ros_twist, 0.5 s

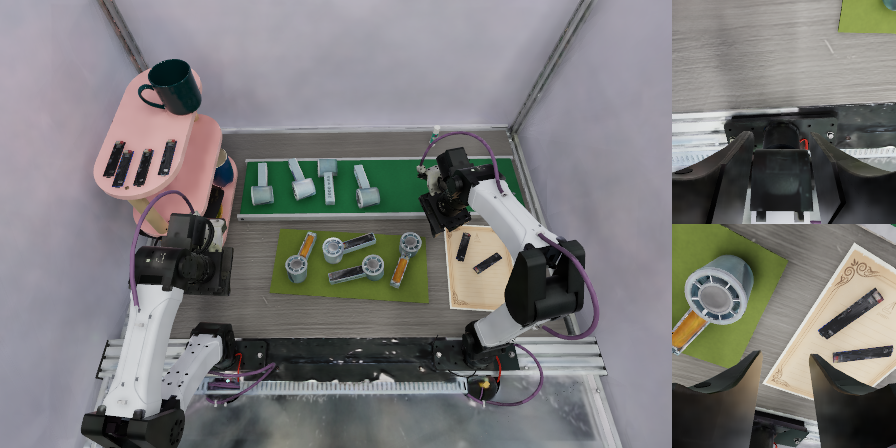R 293 -241 128, 24 8 -97, 39 -92 2, 39. L 116 298 185, 34 -2 -94, -5 -100 0, 46. Camera -166 16 966, 49 2 -87, 0 -100 -2

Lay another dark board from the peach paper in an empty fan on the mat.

right_twist: {linear: {x: -0.041, y: -0.135, z: 0.008}, angular: {x: -0.16, y: -0.34, z: -1.34}}
right_gripper: {position: 0.040}
left_twist: {linear: {x: 0.000, y: 0.000, z: 0.000}, angular: {x: 0.00, y: 0.00, z: 0.00}}
left_gripper: {position: 0.046}
